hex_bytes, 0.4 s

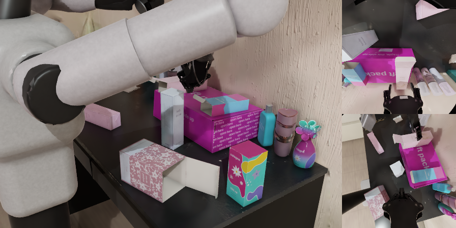R 52 337 924, -16 87 47, 95 0 32, 0. L 26 362 1204, 37 90 24, -59 3 81, 69. Camera 559, 0 41 91, 100 0 0

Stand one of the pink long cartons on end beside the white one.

7F98027FF800800800FFF7DB8418267DA7E5870015
